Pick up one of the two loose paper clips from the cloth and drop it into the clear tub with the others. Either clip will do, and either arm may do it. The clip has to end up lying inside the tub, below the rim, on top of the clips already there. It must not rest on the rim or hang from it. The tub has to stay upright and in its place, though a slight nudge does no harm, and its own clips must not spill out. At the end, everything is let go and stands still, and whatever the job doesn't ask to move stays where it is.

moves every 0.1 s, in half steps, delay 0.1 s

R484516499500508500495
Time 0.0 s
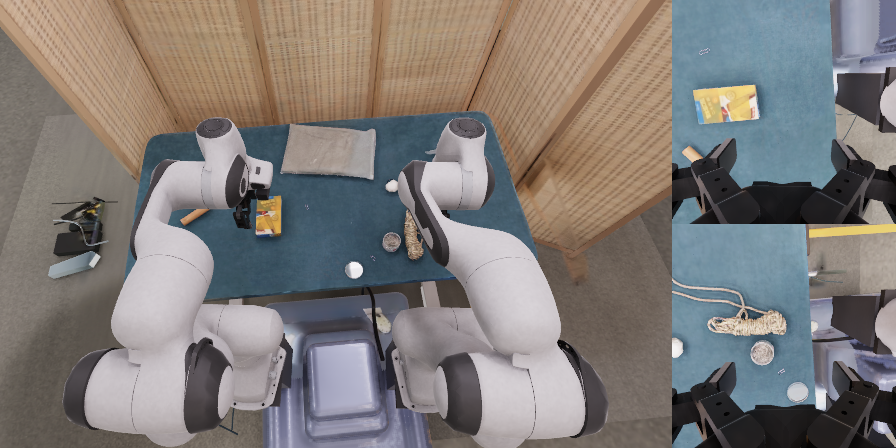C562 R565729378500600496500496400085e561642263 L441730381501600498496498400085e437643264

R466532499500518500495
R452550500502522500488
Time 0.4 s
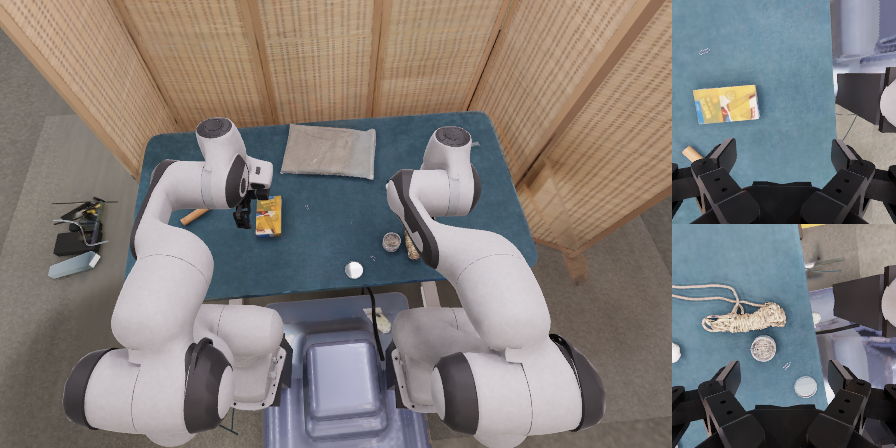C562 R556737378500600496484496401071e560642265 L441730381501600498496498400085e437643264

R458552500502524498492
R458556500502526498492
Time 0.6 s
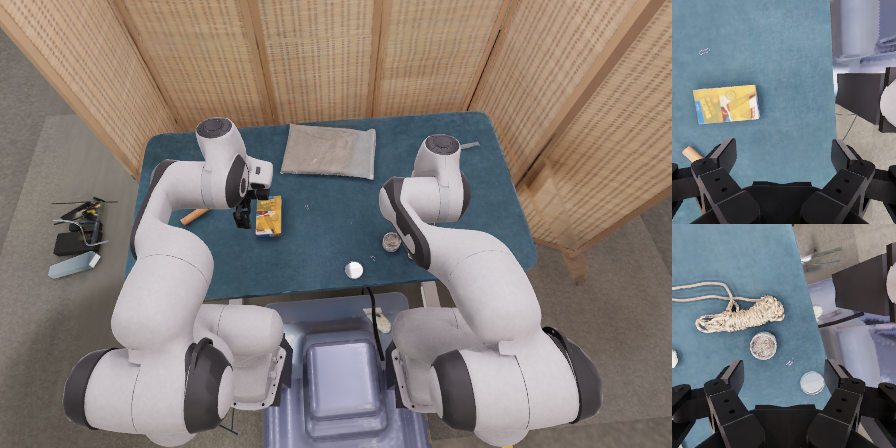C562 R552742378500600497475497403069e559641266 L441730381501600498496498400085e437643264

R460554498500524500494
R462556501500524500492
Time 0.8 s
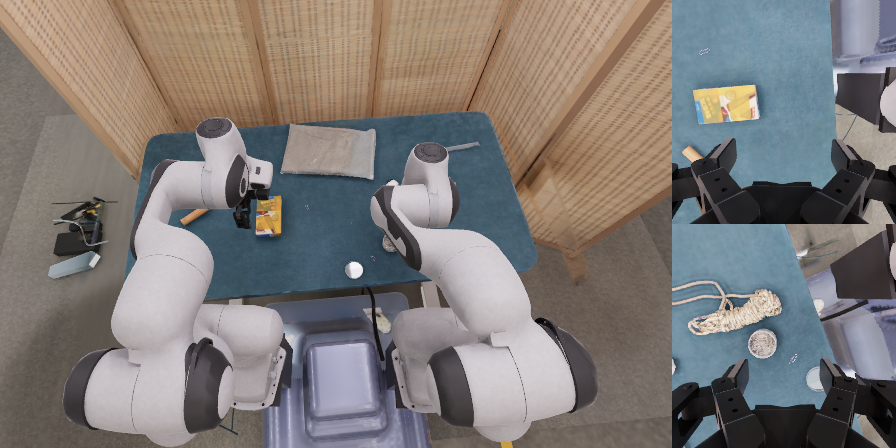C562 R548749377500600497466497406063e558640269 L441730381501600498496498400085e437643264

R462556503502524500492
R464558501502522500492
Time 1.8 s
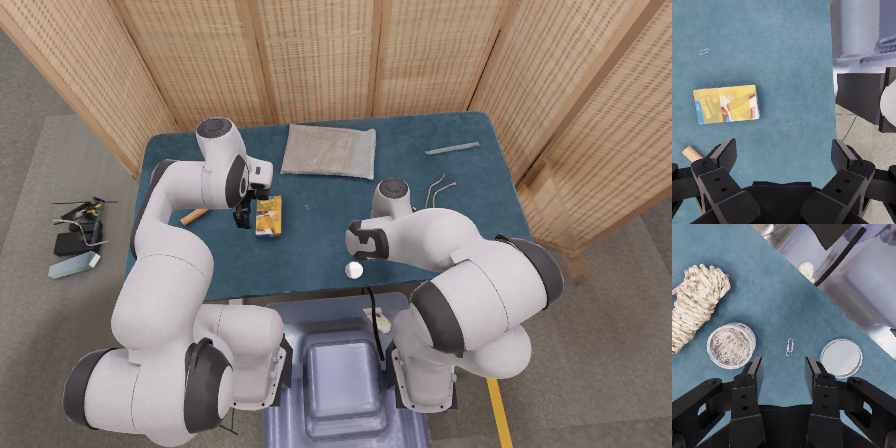C562 R532779376499600499428499430038e553635299 L441730381501600498496498400085e437643264

R490550503500512500500
R492538501500512498500
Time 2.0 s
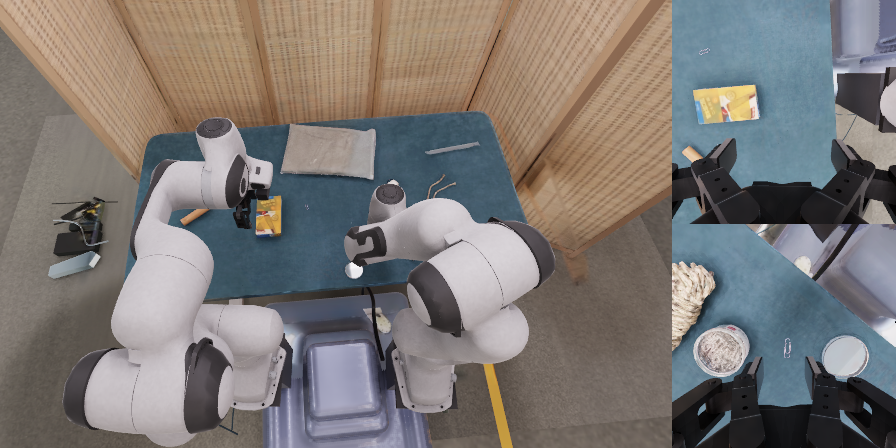C562 R531784376499600500426499433038e553635305 L441730381501600498496498400085e437643264

R494520503500508498500
R494518501
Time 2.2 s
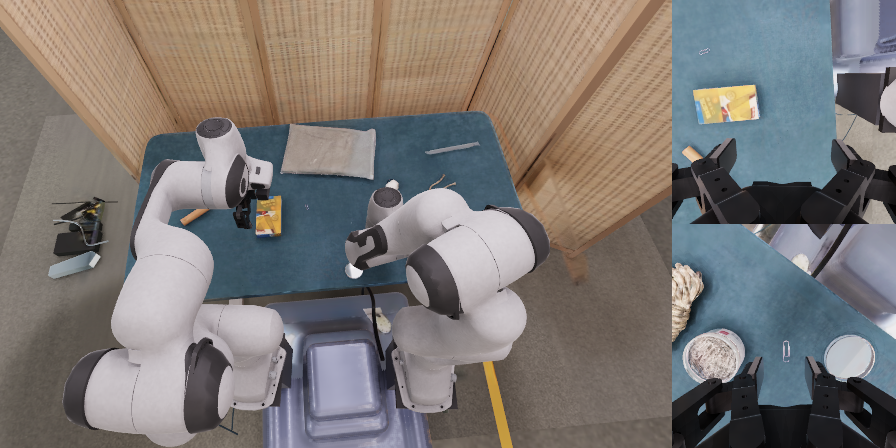C562 R530787376500600500423500436038e553636311 L441730381501600498496498400085e437643264

R496520502500502500500
R496522502
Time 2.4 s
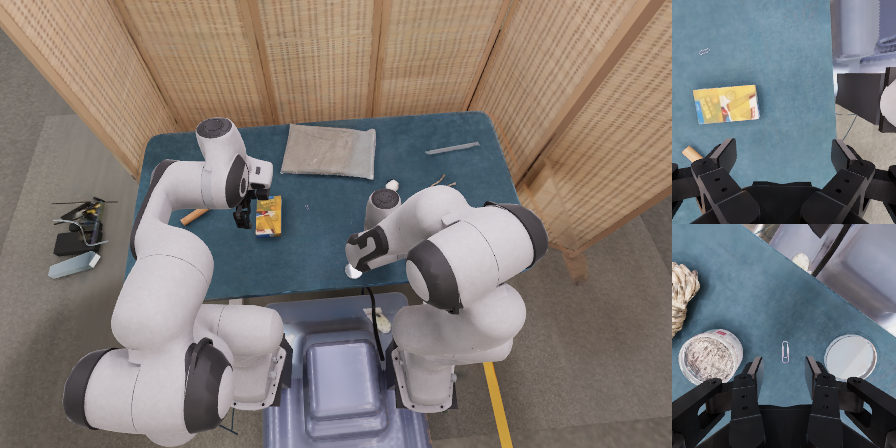C562 R530789376500600499423500437038e554637314 L441730381501600498496498400085e437643264

R498516502502502500500
R498512504
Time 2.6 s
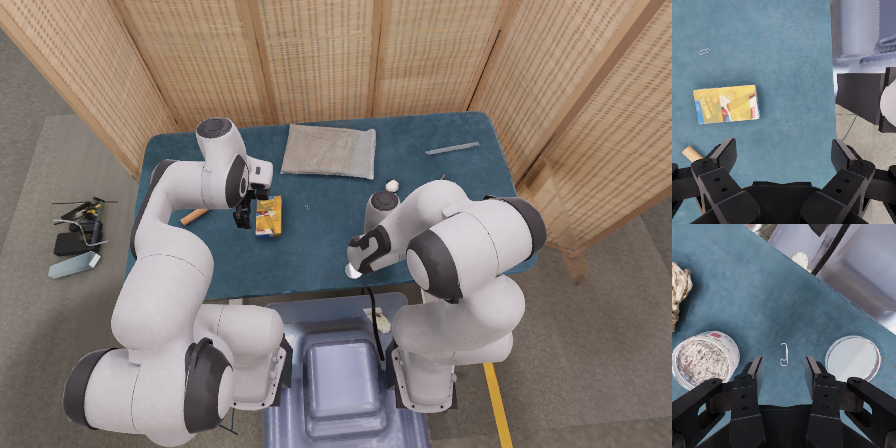C562 R530791376500600500422500437038e554637316 L441730381501600498496498400085e437643264

R498514502500502500500
R500518500
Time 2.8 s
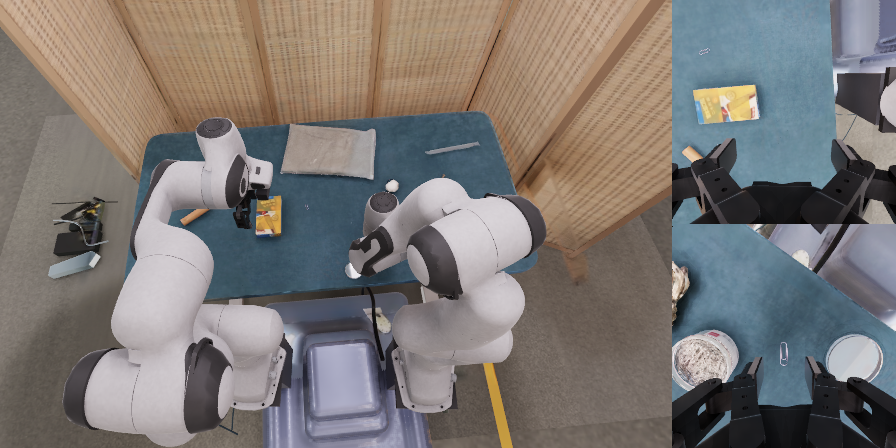C562 R529792376500600500422500437038e555638318 L441730381501600498496498400085e437643264

R498512502
R498506502
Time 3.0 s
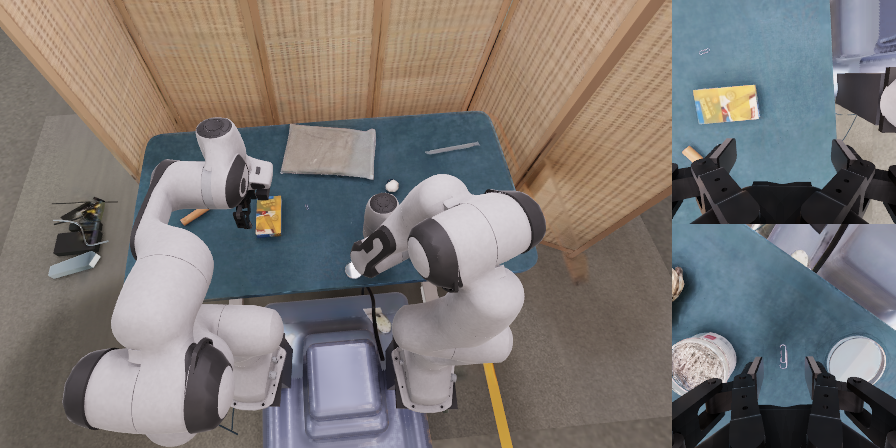C562 R529794376500600500422500438038e555638321 L441730381501600498496498400085e437643264

hold
hold
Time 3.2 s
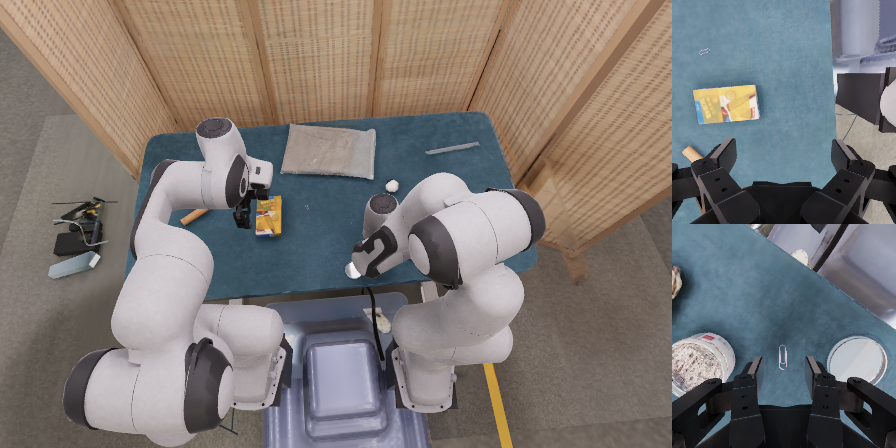C562 R529794376500600500422500438038e555638321 L441730381501600498496498400085e437643264

hold
hold
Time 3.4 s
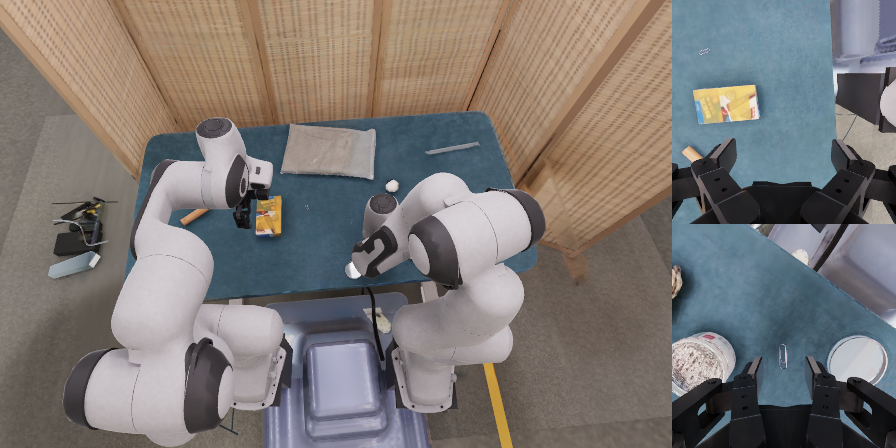C562 R529794376500600500422500438038e555638321 L441730381501600498496498400085e437643264

R500508502500502500490
R500516502500502500490
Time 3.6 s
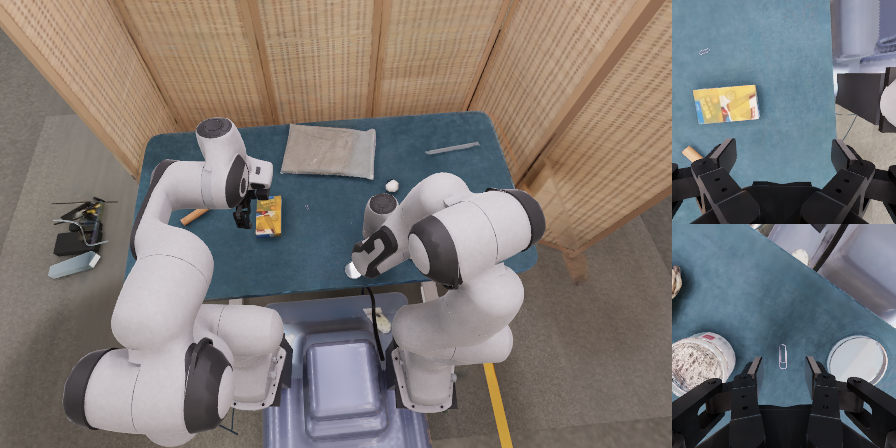C562 R529794376500600500421500438037e556639322 L441730381501600498496498400085e437643264

R500520502500500500486
R500518504500500500494
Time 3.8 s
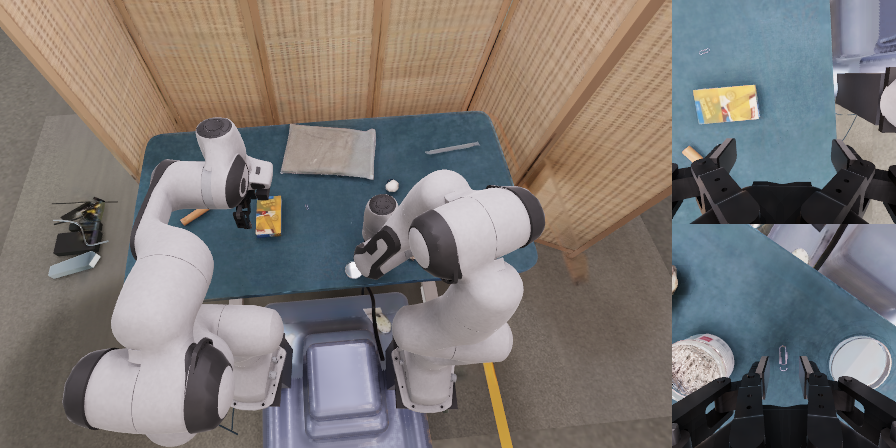C562 R529797376500600500421500438026e556640325 L441730381501600498496498400085e437643264

R500512504500500500490
R498510502500500500495
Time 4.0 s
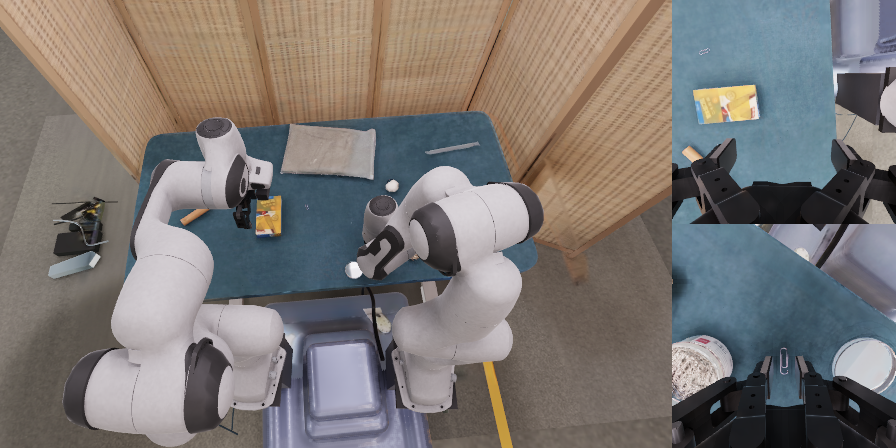C562 R529798376500600500421500438021e557641328 L441730381501600498496498400085e437643264

R500506500500500500495
R500504500
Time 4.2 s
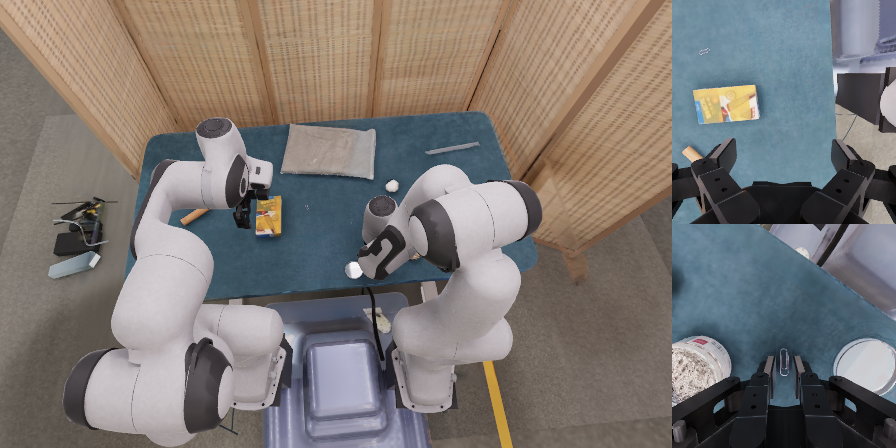C562 R529799376500600499421500438016e557641329 L441730381501600498496498400085e437643264

R500502502
R498504502
